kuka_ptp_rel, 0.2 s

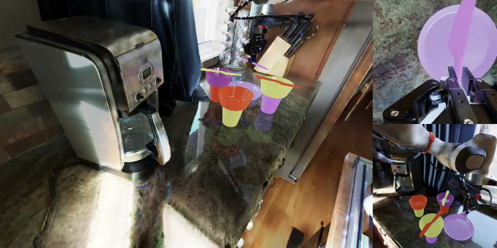R joints -25 23 -1 -93 1 115 -9, 593 -294 159, -4 1 -100, 31 95 0, 15. Camera 270 537 428, 52 -60 -61, -75 -66 1

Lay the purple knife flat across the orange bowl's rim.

PTP_REL {A1 0.84, A2 -2.53, A3 0.62, A4 -2.82, A5 -0.13, A6 0.35, A7 -0.07}
GRIP(0.0)
